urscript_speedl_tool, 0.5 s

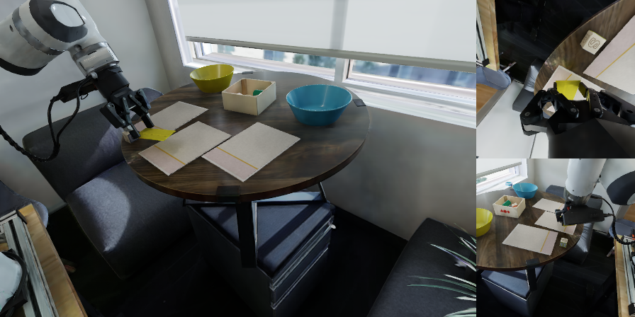R -292 319 588, 34 92 -21, 29 12 95, 59. Camera 382, -7 60 80, 99 11 0

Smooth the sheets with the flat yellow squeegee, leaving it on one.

speedl(in_tool([-0.037, -0.010, 0.046, 0.19, -0.17, 0.62]), a=5)
rq_move(201)
